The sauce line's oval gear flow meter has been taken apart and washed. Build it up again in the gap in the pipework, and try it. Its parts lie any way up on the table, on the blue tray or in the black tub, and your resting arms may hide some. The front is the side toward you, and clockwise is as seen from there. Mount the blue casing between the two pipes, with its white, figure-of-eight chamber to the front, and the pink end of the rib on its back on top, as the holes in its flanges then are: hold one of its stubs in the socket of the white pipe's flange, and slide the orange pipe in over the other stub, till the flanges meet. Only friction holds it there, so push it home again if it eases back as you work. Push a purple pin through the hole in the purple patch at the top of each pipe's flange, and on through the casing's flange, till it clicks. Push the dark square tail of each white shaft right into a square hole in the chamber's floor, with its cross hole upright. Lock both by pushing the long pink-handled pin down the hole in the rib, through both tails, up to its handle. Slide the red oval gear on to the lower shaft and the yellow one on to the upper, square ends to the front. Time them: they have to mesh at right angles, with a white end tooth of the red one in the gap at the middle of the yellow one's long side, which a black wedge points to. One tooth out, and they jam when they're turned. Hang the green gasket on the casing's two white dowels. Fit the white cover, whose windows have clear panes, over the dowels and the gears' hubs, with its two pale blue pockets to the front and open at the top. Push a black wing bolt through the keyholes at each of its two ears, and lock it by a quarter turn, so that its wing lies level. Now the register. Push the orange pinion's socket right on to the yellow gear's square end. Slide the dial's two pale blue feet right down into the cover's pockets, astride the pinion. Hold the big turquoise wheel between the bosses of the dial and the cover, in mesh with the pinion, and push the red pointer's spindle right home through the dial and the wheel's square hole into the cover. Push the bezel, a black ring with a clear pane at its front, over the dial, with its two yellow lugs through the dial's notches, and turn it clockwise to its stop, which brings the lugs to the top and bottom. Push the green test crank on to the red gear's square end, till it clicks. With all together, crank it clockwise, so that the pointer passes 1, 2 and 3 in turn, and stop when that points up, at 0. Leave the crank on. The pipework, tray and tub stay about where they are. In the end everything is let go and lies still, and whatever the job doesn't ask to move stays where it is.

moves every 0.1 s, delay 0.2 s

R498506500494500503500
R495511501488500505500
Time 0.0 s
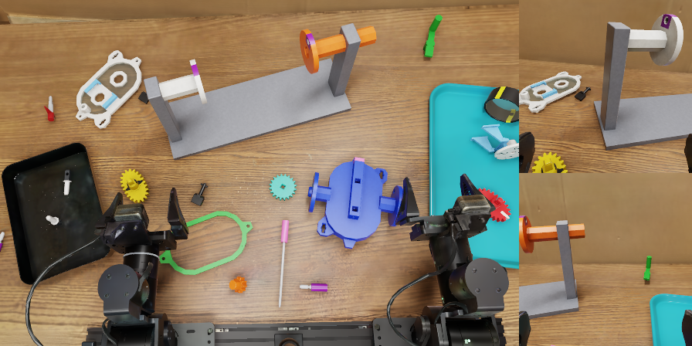C571 R573677307492501600600502508094 L449684304495511599600493506094

R491518499477501509460
R490516498471504512460
R491517494467509510466
R493518491465513507483
R498514488467516500492
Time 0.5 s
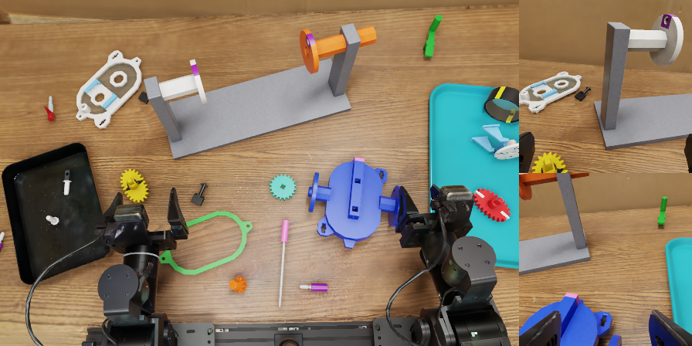C571 R568690306489537592599511508051 L449684304495511599600493506094

R501508487469518494500
R503499492479517492500
R504493498488515492500
R505489503498511496500
R504486507503508498500
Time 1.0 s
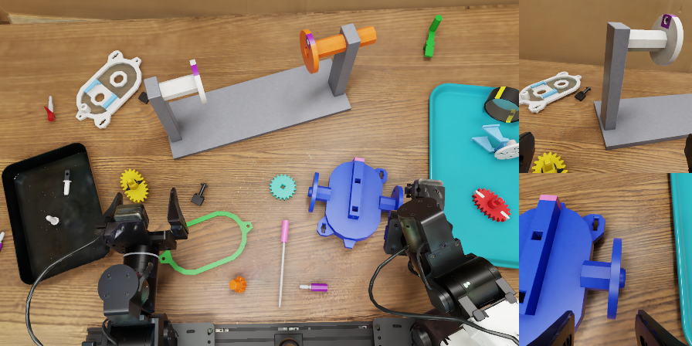C571 R565702297501580560600505492039 L449684304495511599600493506094

R502486507505505499500
R501487507505503499500
R500489506504502499500
R500489506504501499500
R500491505503501499500
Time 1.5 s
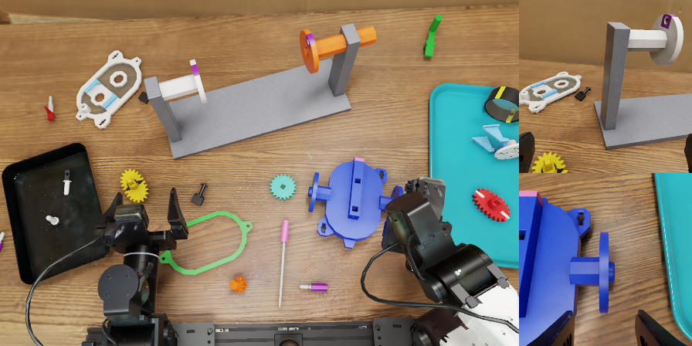C571 R566702296510583555598500483039 L449684304495511599600493506094

R501495503
R500497501
hold
hold
hold
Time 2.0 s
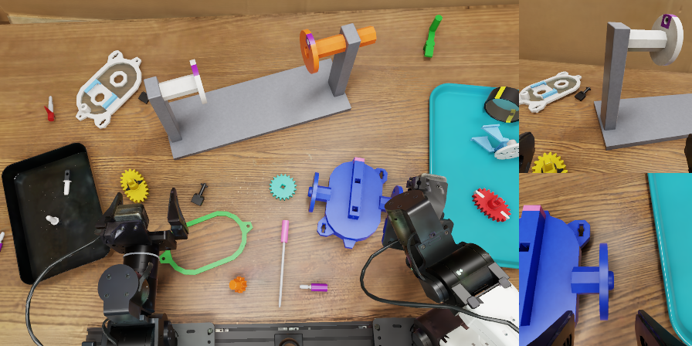C571 R566700298511581558598500481039 L449684304495511599600493506094

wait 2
R501505504
R501510508
R502519514501500501500
R504527513
R505533507496498498500
R504531503496497498500
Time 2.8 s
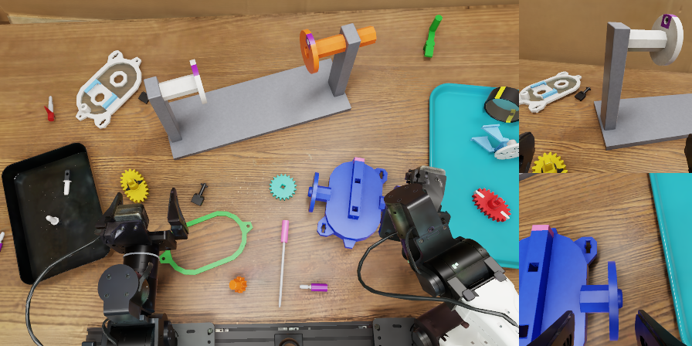C571 R565700303511578562598502480039 L449684304495511599600493506094

R504527502496497499500
R504524500496498499500
R504522499496497499500
R503521498496498500500
R503519497496498500500
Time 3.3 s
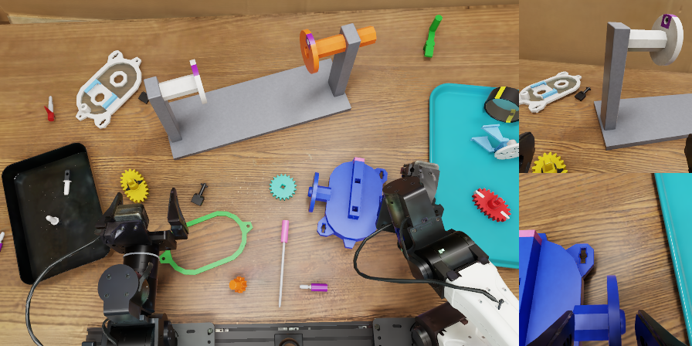C571 R566706307512578562598501480039 L449684304495511599600493506094

R503519497496498500500
R503519497496498500500
R503519497496498500500
R503516495496498500500
R502514493496498500500
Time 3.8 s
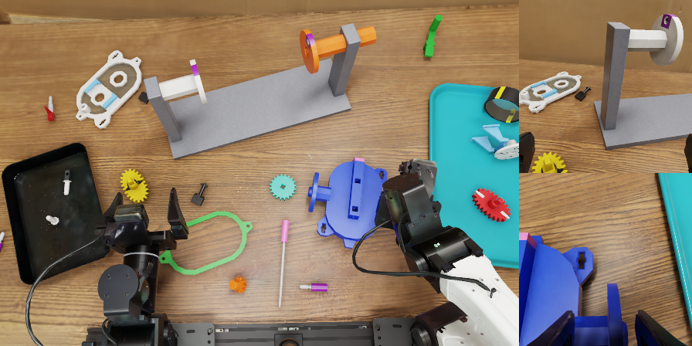C571 R567709309512578562598501480039 L449684304495511599600493506094

R502512493497498500500
R502512493497498500500
R502512493497498500500
R501509495497498501500
R500505497
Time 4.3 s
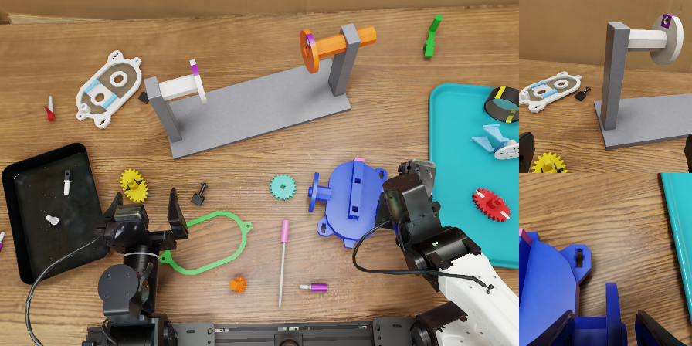C571 R567711309512578561598500481039 L449684304495511599600493506094

R500502499
hold
hold
hold
hold
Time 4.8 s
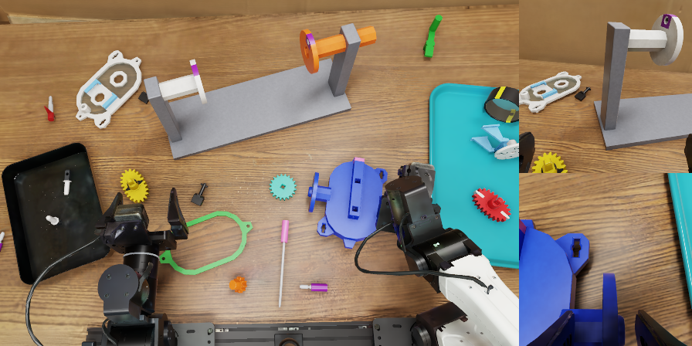C571 R567713308510580559598500483039 L449684304495511599600493506094

R500500500500501500461 L506497500501503495500
R500500500500501500461 L511495501501505490500
R500500500500501500487 L522489501502510478460
R499500500500500500493 L532483501502515469460
R499496500500500500493 L539478500501519462460
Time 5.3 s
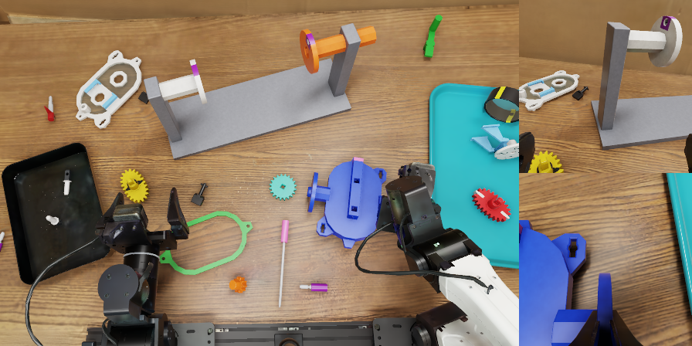C571 R568713308511580559598500482008 L450684304497511599599487504083

R498492499500500500493 L543472498501521458469
R496480498501500501493 L545468495499523456482
R494468497501500503493 L546467492496524456500
R476462508504499514493 L545468489492524456500
R458457522509499525493 L545468487490525457500
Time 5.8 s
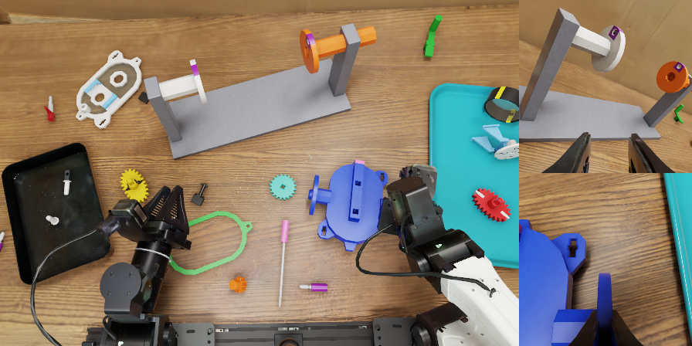C571 R568712305511582556598498482008 L463679304522507597582445485025

R436454534511498540493 L543468485488525458500
R422455538510497549493 L542469483485526459500
R415454534505494554493 L541469480482527461500
R413452526501490556493 L539469478480528462500
R413444518498486556493 L538470476478528465500
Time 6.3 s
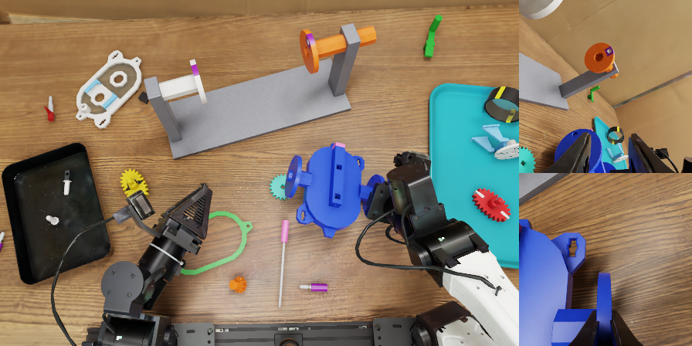C571 R554705312485578561594530484008 L478672300551500586537410478025

R414437511496482556493 L536472474477528467500
R419432502493477554493 L530475477480524474500
R423429493490473553493 L522478481484519480500
R431429481487468548493 L514482487490513487500
R439430473486464544493 L509484491496508492500
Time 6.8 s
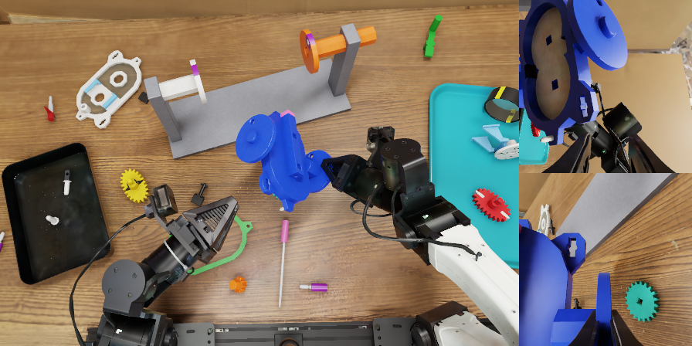C571 R526693320434554553560580493008 L490665293573495568494400499025

R453438470488466535493 L506486493499506496500
R465448470490469527493 L505487495501504498500
R478460476493477517493 L504487496502503499500
R485468484497484510493 L503487496502503499500
R489472490501489507493 L503490497502502499500
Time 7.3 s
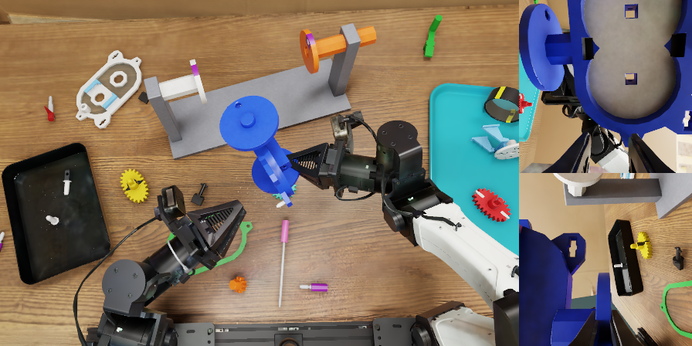C571 R510678315406524525522597492008 L492664291577494563485401508025

R491473494504492505493 L502494498
R491475496504493505493 L501497499
R491475497505494504493 L500498500
R493479497505495504493
R496487498503497502493
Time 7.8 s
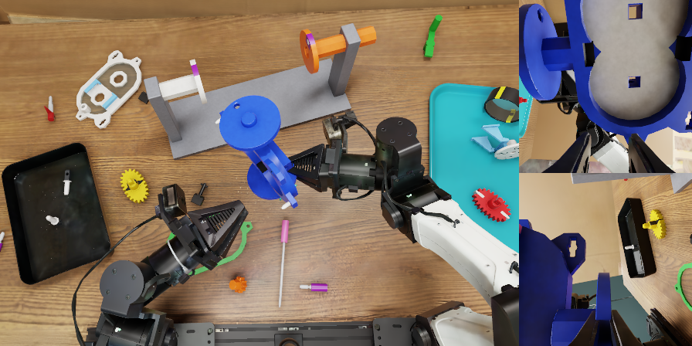C571 R507675312403518514517598488008 L493661290579492561485401507025

R499494499
R500496500
hold
hold
hold
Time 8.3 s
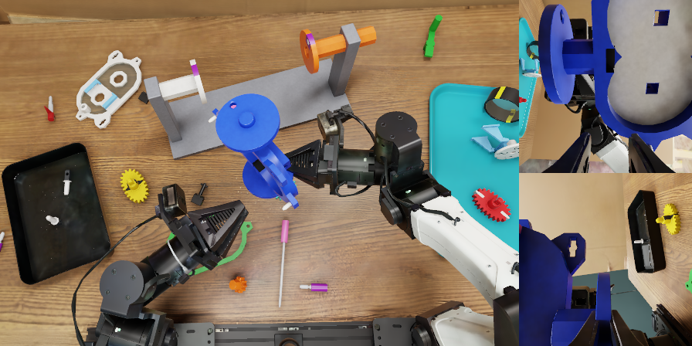C571 R506671311402515511514599492008 L493661290579492561484401507025

hold
R500498500
R500498500 L504501505
R500498501 L509501510
L514505516498499501500
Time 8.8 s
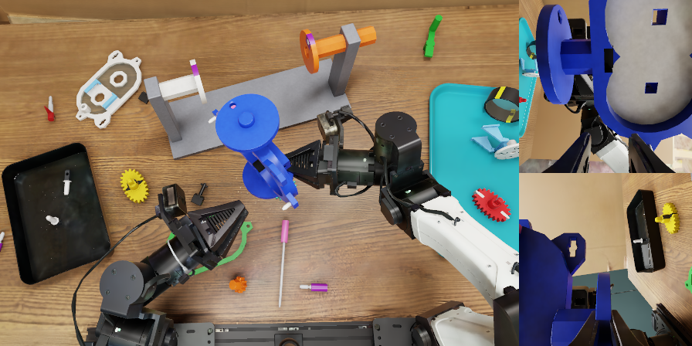C571 R506671311402516511515599491008 L493661290579492561484401506025

L514506519497497502500
L513504520498495502500
L506501515500495501500
L503499513501495501500
L503498511502495501500
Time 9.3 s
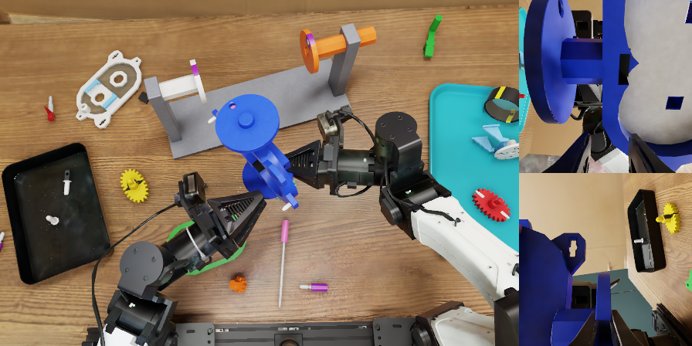C571 R506671311402515511515599492008 L501662295581493558485402510025

L503498508502497501500
L500499506502497501500
L498499504502497501500
L499498504502497501500
L501498505502498501500
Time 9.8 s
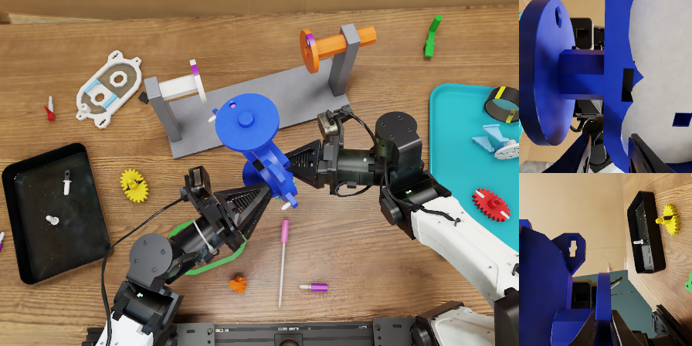C571 R506671311402516511515599492008 L502662297580493560484402510025

L503498506502498501500
L504498507502498501500
L504498507502498501500
L503498507502497501500
L502498506502497501500
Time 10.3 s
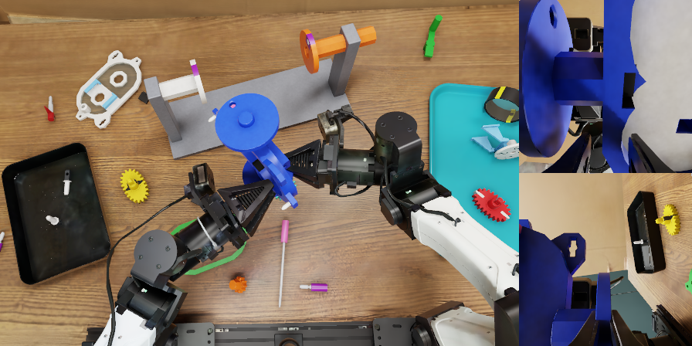C571 R506671311402516512515599492008 L504662299580493560484402510025

L500498505502497501500
L499498504502498501500
L498498503502498501500
L498498502502498501500
L498498502502498501500
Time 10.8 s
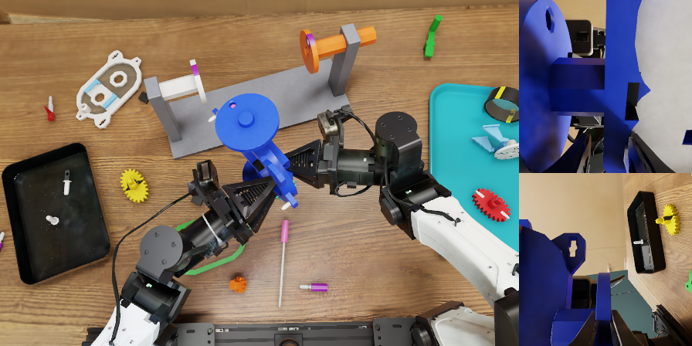C571 R506671311402516512515599492008 L506662300580493560484402510025

L498498502502498501500
L499499502
hold
hold
hold
L500500500500500500475
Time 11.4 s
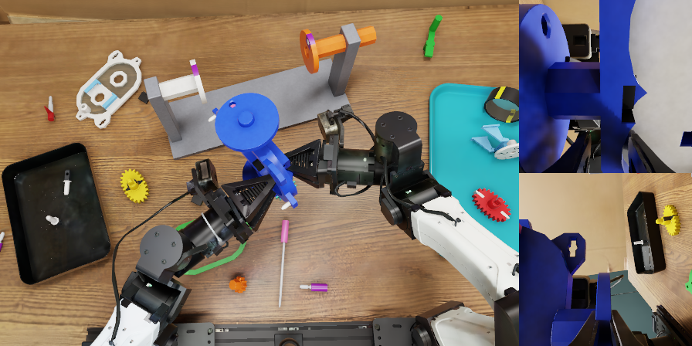C571 R506671311402516512515599492008 L505661301579493561485402508025

L500500500500500500475
L500501499500500501488
L500501499500500501487
L500502500500500501487
L500503500
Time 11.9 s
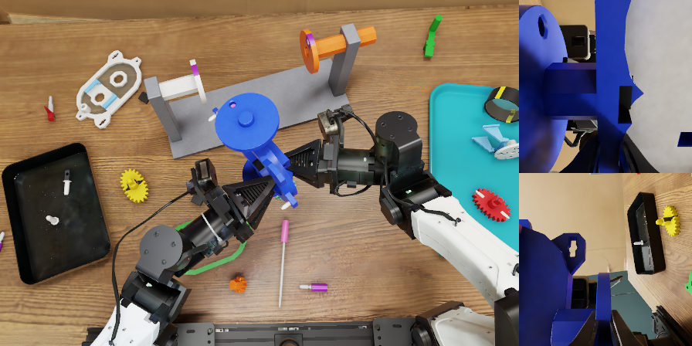C571 R506670312402516512515599492008 L505661301578493562485402508013

L500503500
R500500499500500500517 L500502500
R500500500500500500517 L500502500
R500500500500500500513
L499498500
R503501501 L499498500
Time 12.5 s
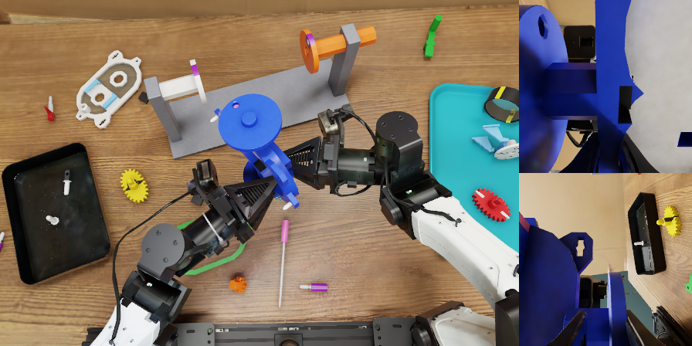C571 R506670312402515512515599492024 L506662301579495561486401509013

R507501501 L499498500
R514499500
R520498497
R528498497
R533498497
R530500497
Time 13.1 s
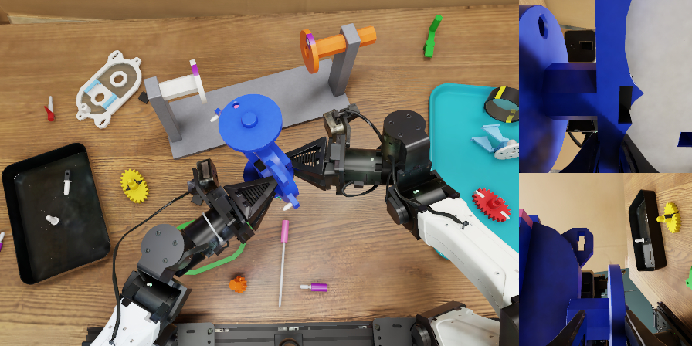C571 R509669311402515511514599491025 L506662301579494561486401509013

R524501497
R514507498 L499498507504496502490
R508511500 L498498514508492505490
R507515512498505498500 L495498530514483513490
R509519525498509498500 L494495540520476519490
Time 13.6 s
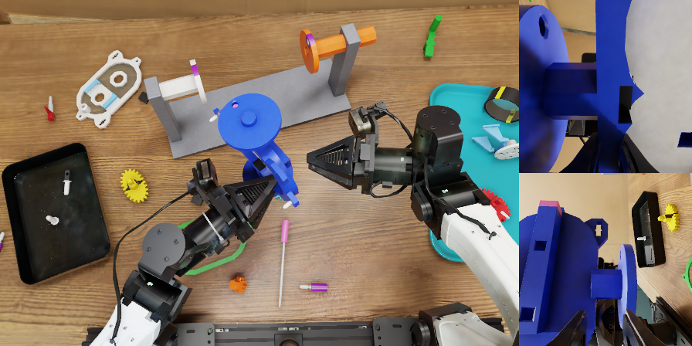C571 R518665310402513511513599495025 L505663302577496563487401509013

R515528549498518498532 L492492547524471524490
R521539569495526498532 L489483550527468527490
R530547580492533500515 L486484549526466531490
R537549583490536502500 L484489546523465533490
R546549581490539506500 L482496540519465536490
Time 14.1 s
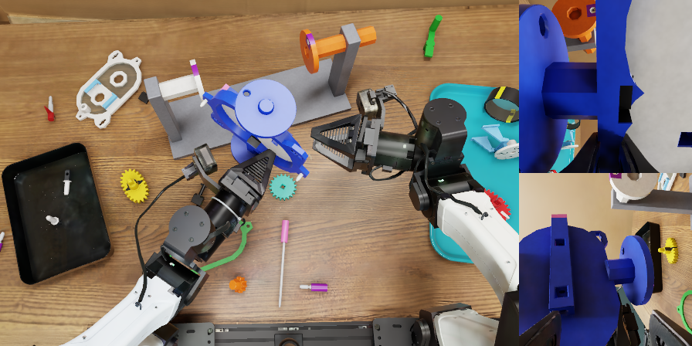C571 R521666323403509524511599507056 L503669317556501583516402490013

R552549578490540509500 L481500535516465537490
R542545570489535510500 L481503529512466538490
R529542563488529510500 L481506524509466539490
R509533552489521508500 L483511519506469541490
R497527545490515505500 L486515515504471542490
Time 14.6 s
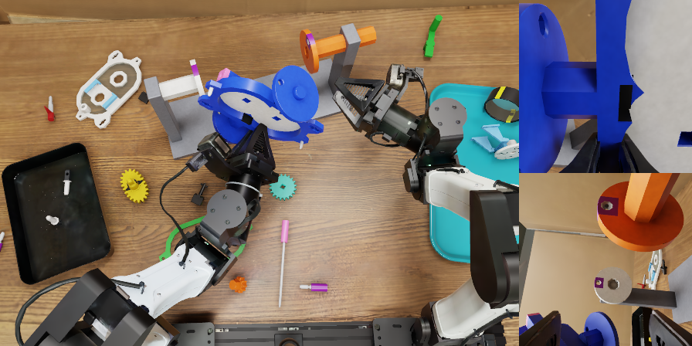C571 R534675351419498558504599509056 L498675331519502598565425489013

R487525536491510503500 L488521511500475544490
R486526531491508501500 L491525508496478545490
R492531524490508500500 L490524509494481541490
R497533519490507500500 L490520512494483536490
R501533514490507500500 L490509522497489523490
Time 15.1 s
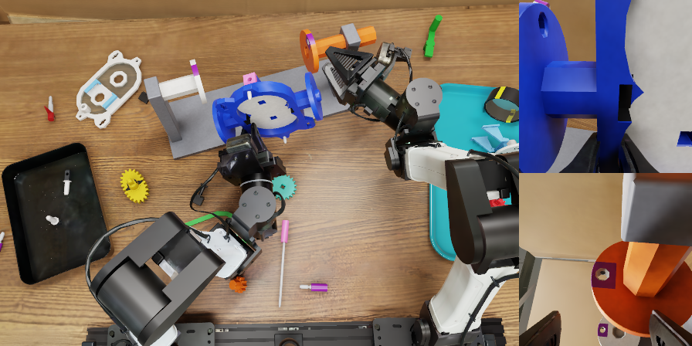C571 R529674365425493566499600509056 L493686336486501599595473514013

R504534510490506500500 L490501531499493513490
R505534508490506499500 L489494539502497504490
R505534507490505499500 L490492543
R505533507490505499500 L494494543502503498490
R504533507490505499500 L498495543502505497490
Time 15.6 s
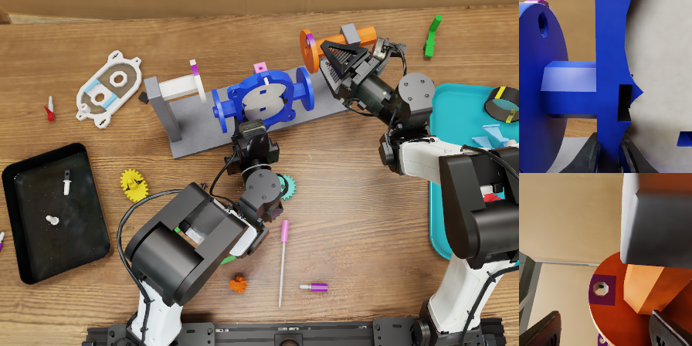C571 R527674368426493567499600509056 L487691345471501596596503529013

R505531506491505499500 L502494536503506496490
R505524505493505499500 L504493529504505495490
R503508500498502500500 L507493518504505495490
R500501498 L507493512503505495490
R499501496 L507493509503504496490
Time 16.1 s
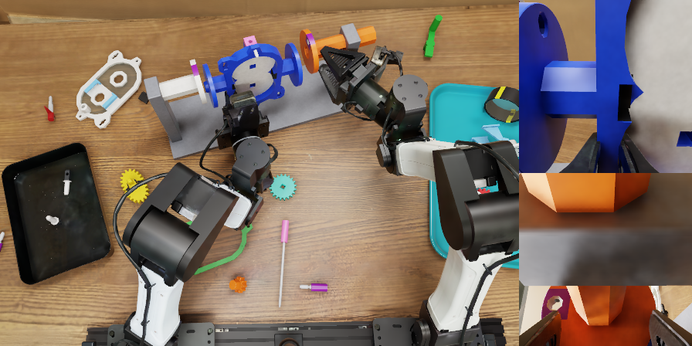C571 R528682370429499571500600501056 L483692357470501595595505530013

R499501496 L505493508503503495490
R499501496 L505492508504503495490
R499499497 L505492508504503495490
R498498498 L504493506503502495490
R499498498 L503496503502502496490
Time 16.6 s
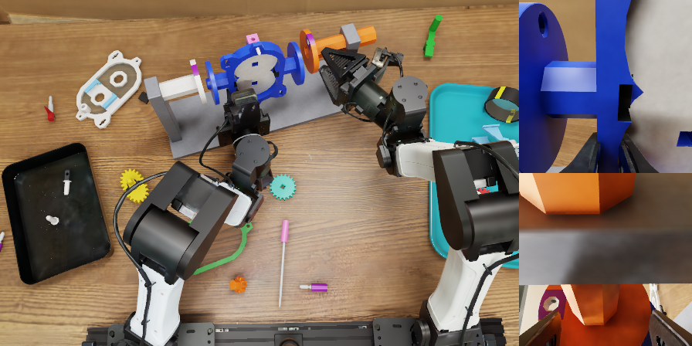C571 R529683370430500571500600500056 L484692359472501596596505528013

R499498499 L501498502502501497490
R499498499
R499498499
R499498499
hold
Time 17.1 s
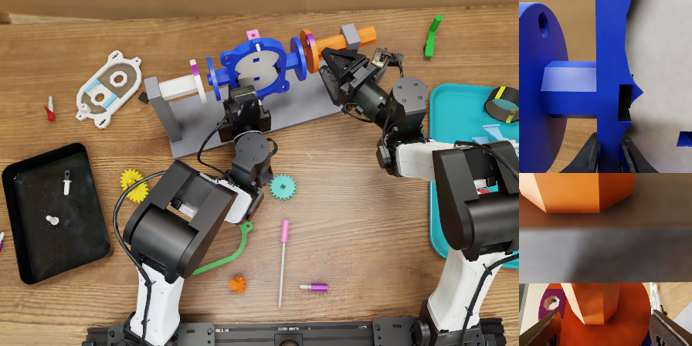C571 R529683370430500571500600500056 L485691360474500597597500526013

hold
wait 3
L498499499
L495498499
L493498498501499500490
L492497497
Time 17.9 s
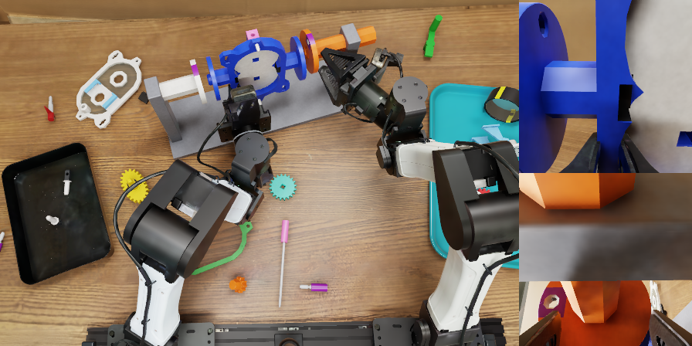C571 R529683369430500571500600500056 L485690360474499597597500526013

L495499497
L497502496
L498502496
L498502496
L498502496
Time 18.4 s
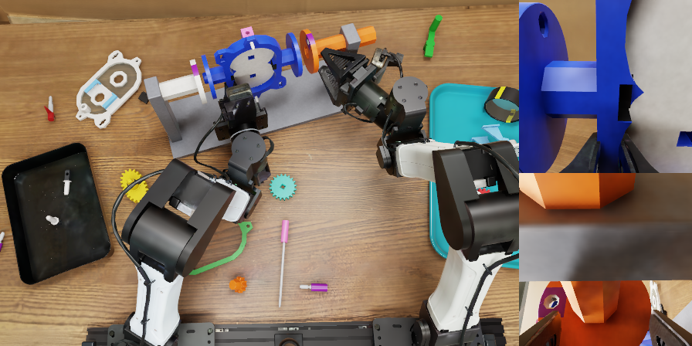C571 R529683369430500571500600500056 L483689360473498596596498527013

L498502496
L498502496
L498502496
L498500497
L499497498
L499496499
L500495500
L500495500
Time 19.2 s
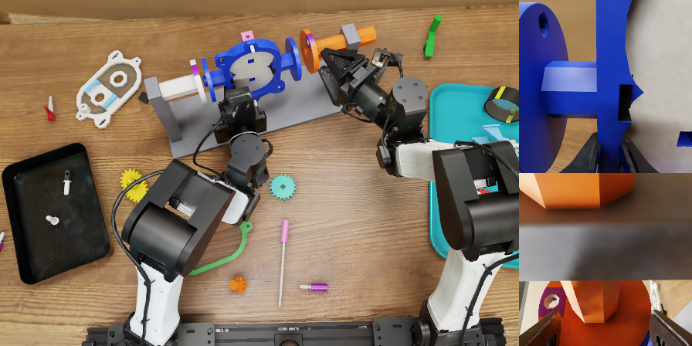C571 R529683369430500571500600500056 L483691359473499596596500527013

L500495500
L500495500
L500497500
hold
hold
hold
